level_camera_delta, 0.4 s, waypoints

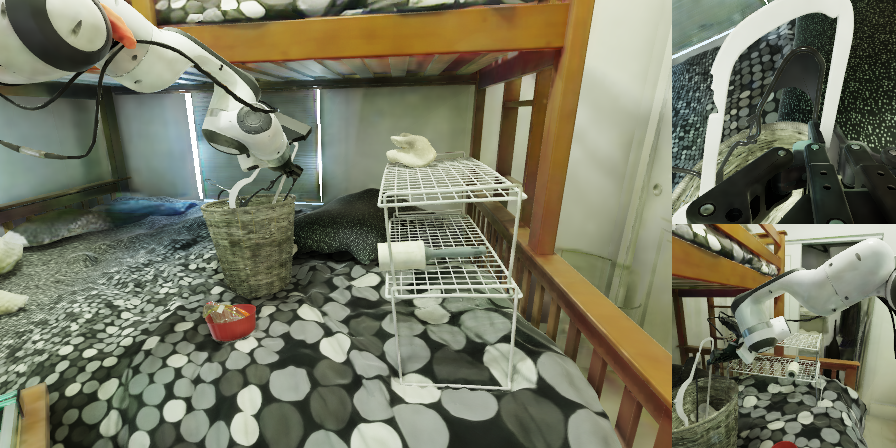R -149 170 1077, 6 46 88, 89 38 -26, 10. Camera 503, 0 29 96, 100 2 0

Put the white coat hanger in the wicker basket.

R513524515496502499490
